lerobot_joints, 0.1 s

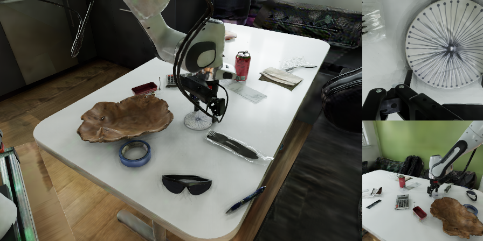R joints 7 51 2 -92 -1 144 2, 674 100 3, 0 0 -100, -13 99 0, 88. Camera 176 -471 563, 45 65 -61, 83 -56 0
{"j1.pos": 7.2, "j2.pos": 50.5, "j3.pos": 1.6, "j4.pos": -91.9, "j5.pos": -1.3, "j6.pos": 144.3, "j7.pos": 1.6, "grip.pos": 100}

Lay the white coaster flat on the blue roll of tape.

{"j1.pos": 6.9, "j2.pos": 50.7, "j3.pos": 1.9, "j4.pos": -92.2, "j5.pos": -1.3, "j6.pos": 144.8, "j7.pos": 1.4, "grip.pos": 100}
